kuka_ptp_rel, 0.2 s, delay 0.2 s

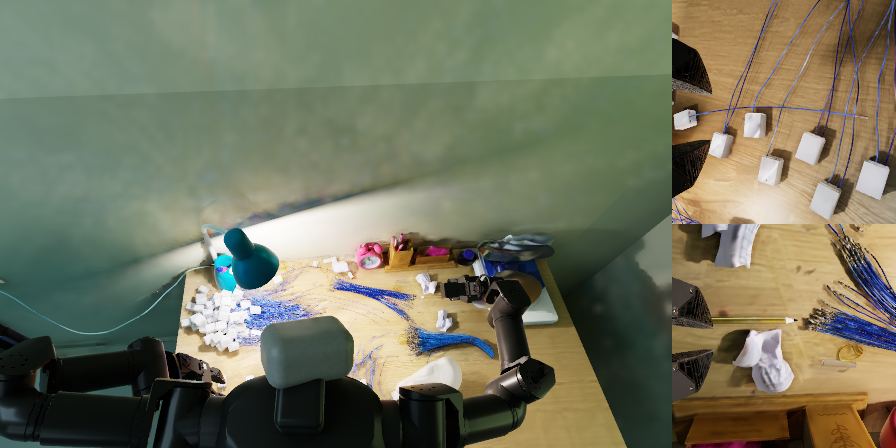R joints -29 -58 31 -63 19 -21 54, 512 -474 65, 38 21 -90, 91 9 40, 18. L joints -9 110 -48 -153 -127 -35 9, 147 257 117, 0 -32 -95, 95 31 -10, 41. Camera -106 -42 1388, 56 -1 -83, 1 -100 3

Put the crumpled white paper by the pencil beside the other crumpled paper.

R: PTP_REL {A1 2.25, A2 0.25, A3 -1.90, A4 -5.71, A5 -3.56, A6 11.87, A7 2.74}
R: GRIP(58.7)
L: GRIP(41.3)
